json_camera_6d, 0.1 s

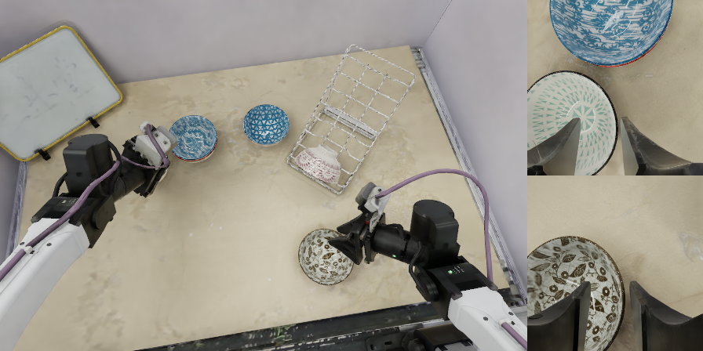R 159 127 666, -77 -21 60, 58 -61 53, 32. L -240 -22 692, 32 -42 85, 77 63 2, 32. Camera 738, -1 -37 -93
{"right": {"position": [0.159, 0.127, 0.666], "rotation": [-0.259, -0.761, -0.595, 0.582, -0.614, 0.533], "gripper": 0.032}, "left": {"position": [-0.240, -0.022, 0.692], "rotation": [0.546, -0.649, -0.530, 0.772, 0.635, 0.019], "gripper": 0.032}}

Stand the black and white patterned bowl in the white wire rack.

{"right": {"position": [0.159, 0.122, 0.674], "rotation": [-0.252, -0.735, -0.629, 0.571, -0.638, 0.517], "gripper": 0.032}, "left": {"position": [-0.241, -0.022, 0.694], "rotation": [0.544, -0.655, -0.524, 0.776, 0.630, 0.018], "gripper": 0.032}}
